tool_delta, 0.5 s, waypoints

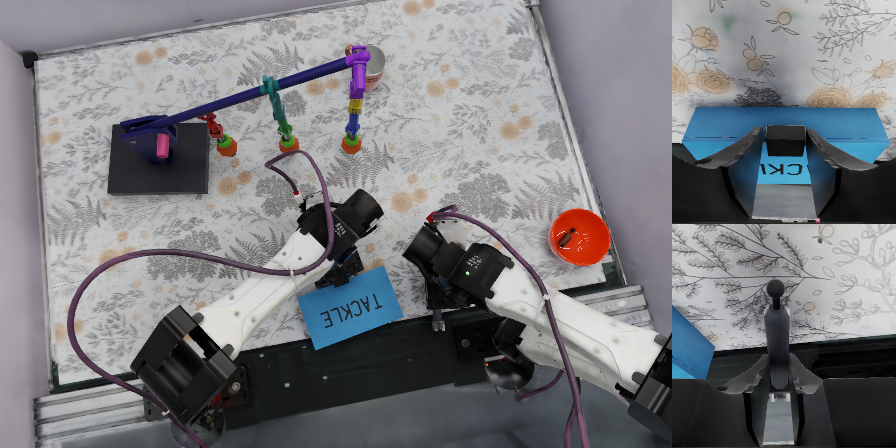R 189 846 8, -1 100 0, 100 1 4, 15. L -1 836 60, -1 100 0, 94 1 35, 36. Camera 883, 0 98 18, 100 0 0

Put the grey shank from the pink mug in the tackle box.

R500500500500500500485 L500502500499500500490
